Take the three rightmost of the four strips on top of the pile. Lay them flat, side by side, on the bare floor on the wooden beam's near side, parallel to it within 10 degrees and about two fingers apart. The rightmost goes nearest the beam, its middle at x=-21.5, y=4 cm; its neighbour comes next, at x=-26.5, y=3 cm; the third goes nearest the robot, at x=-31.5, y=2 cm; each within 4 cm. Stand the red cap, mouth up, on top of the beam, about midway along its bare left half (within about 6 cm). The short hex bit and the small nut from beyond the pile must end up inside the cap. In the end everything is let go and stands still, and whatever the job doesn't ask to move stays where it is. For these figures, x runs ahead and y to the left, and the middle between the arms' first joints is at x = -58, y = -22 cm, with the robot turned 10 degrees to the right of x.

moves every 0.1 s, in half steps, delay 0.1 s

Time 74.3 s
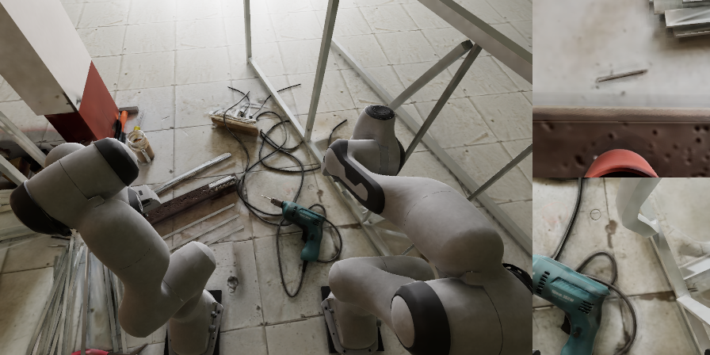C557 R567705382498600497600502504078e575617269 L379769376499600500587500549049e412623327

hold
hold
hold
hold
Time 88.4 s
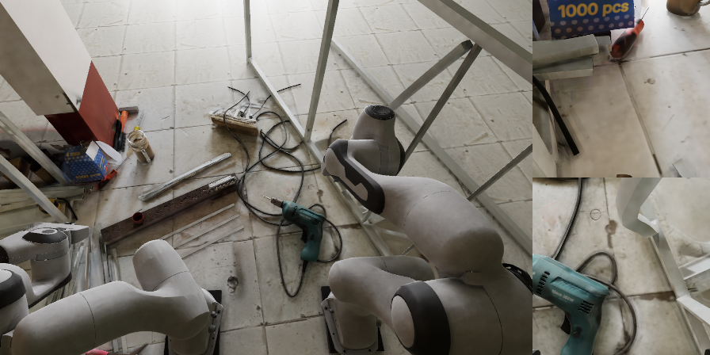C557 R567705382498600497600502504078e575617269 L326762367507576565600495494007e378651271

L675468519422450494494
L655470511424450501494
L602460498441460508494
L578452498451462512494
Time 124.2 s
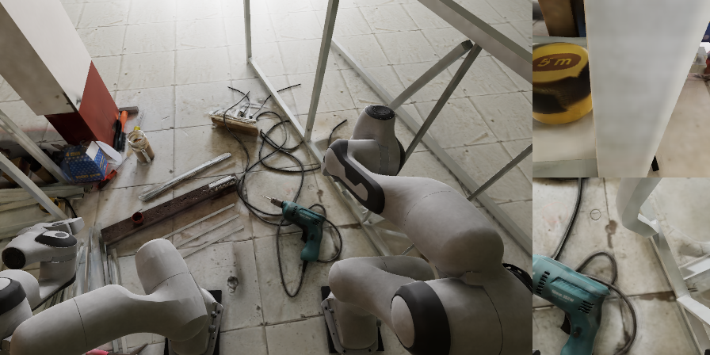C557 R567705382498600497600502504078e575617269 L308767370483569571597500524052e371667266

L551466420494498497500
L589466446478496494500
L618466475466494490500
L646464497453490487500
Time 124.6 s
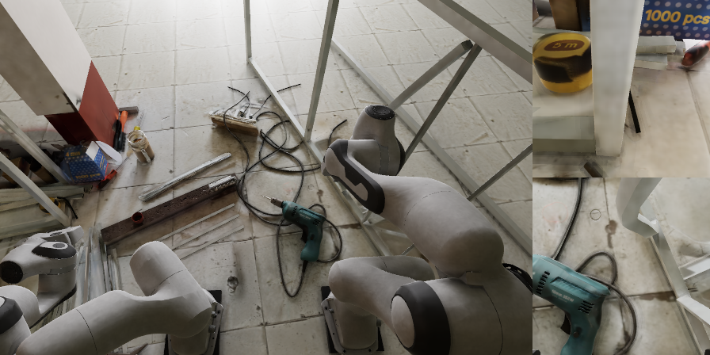C557 R567705382498600497600502504078e575617269 L316763360484570570597497525052e377661260

L657460505443484486500
L660458502436482487500
L656452495433480490500
L650448490435478495500
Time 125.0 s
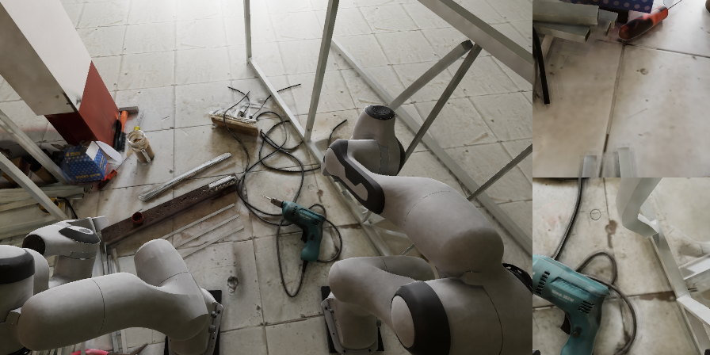C557 R567705382498600497600502504078e575617269 L341760365492584554595489530052e386639277

L647446487435478495500
L644446487437480494500
L640444492442480496500
L619446497450482498500
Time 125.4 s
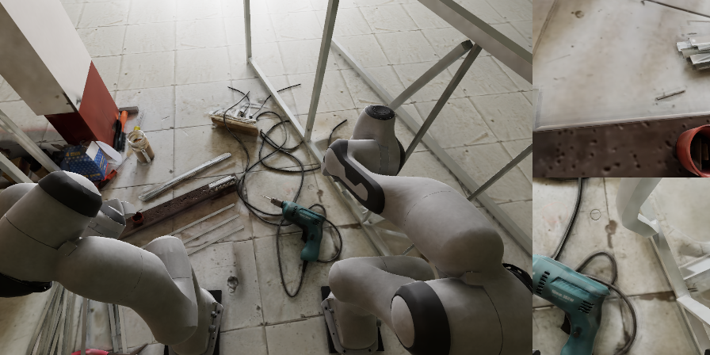C557 R567705382498600497600502504078e575617269 L366756366499597525591491540052e409619303

L605450501459484501500
L572460501472488504500
L548468503482492505500
L522478506492494506500
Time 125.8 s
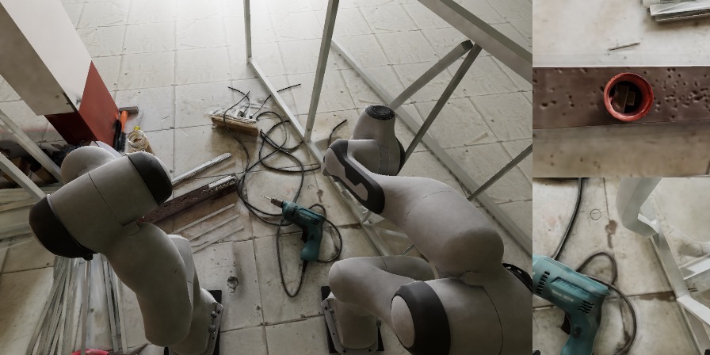C557 R567705382498600497600502504078e575617269 L383751365502600502588497547052e435613313

L507484507
L501488511
L499488513
L498488514
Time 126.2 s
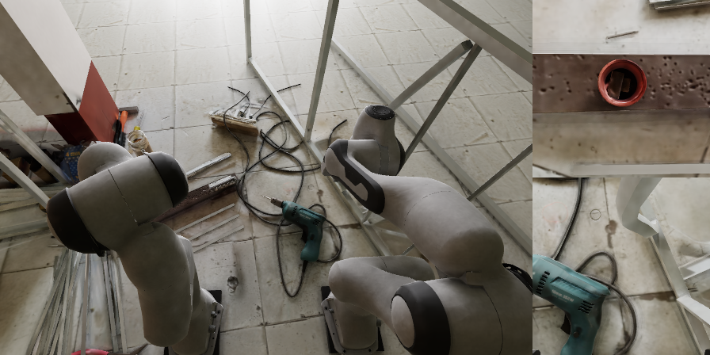C557 R567705382498600497600502504078e575617269 L385750364501600499587500549052e440612313

L498488514
L498488514
L498488514
L496490510
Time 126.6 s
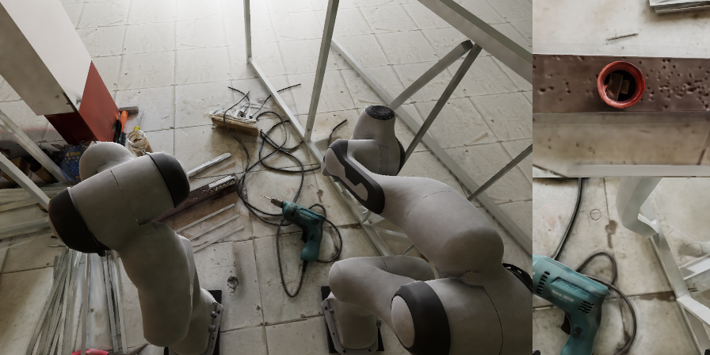C557 R567705382498600497600502504078e575617269 L385749365500600499586500550052e441612314

L496494507
hold
hold
hold
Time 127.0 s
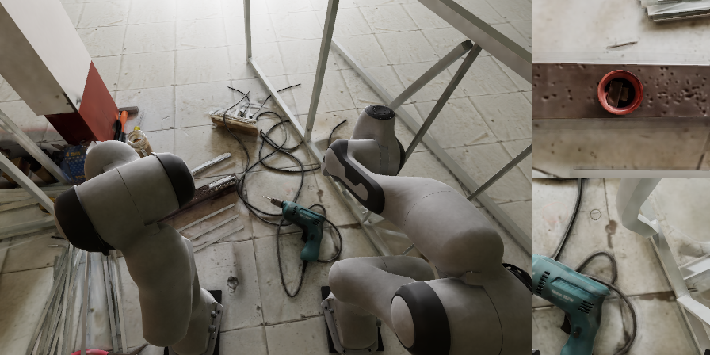C557 R567705382498600497600502504078e575617269 L385748366498600500587501549052e443612314

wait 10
L501504501
hold
hold
hold
hold
hold
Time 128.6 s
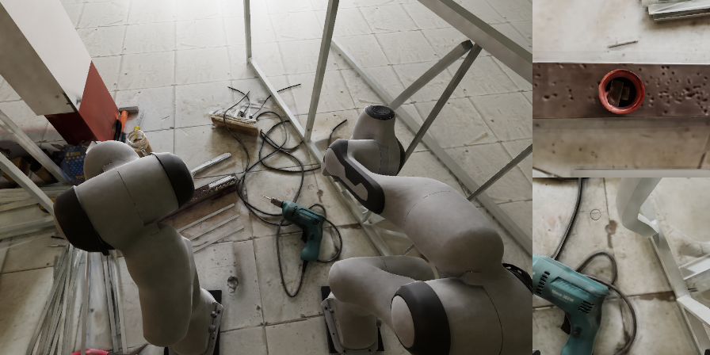C557 R567705382498600497600502504078e575617269 L385748366499600500587501549052e443612314

hold
hold
hold
hold
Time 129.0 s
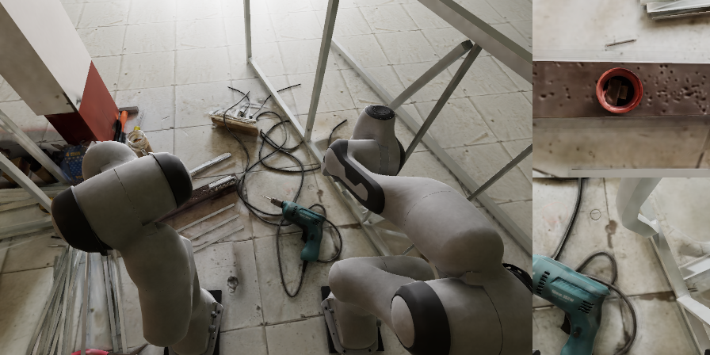C557 R567705382498600497600502504078e575617269 L385749366500600500587500549052e442612314

hold
hold
hold
hold
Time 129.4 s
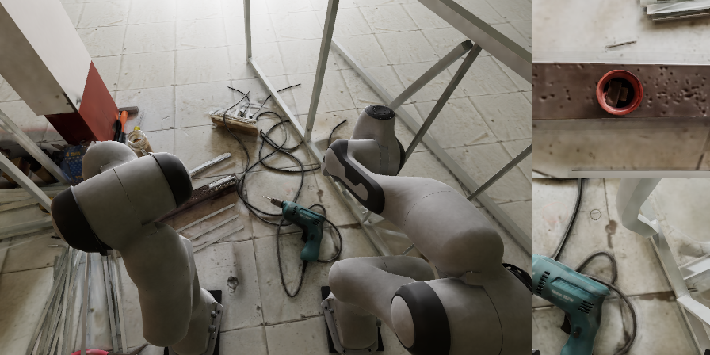C557 R567705382498600497600502504078e575617269 L385748366499600500587500549052e442612314

done
